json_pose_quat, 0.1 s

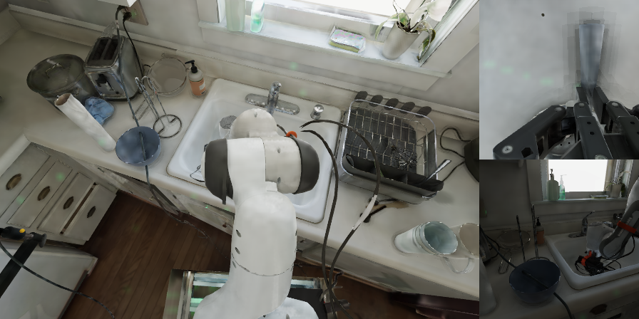R 567 67 -166, -1 -8 -100, 96 29 -3, 14. Camera 97 35 815, 45 2 -89, 4 -100 0
{"arm": {"position": [0.567, 0.067, -0.166], "rotation": [0.020, 0.594, 0.804, -0.036], "gripper": 0.014}}

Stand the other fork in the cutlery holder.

{"arm": {"position": [0.568, 0.104, -0.098], "rotation": [0.011, 0.612, 0.790, -0.040], "gripper": 0.000}}
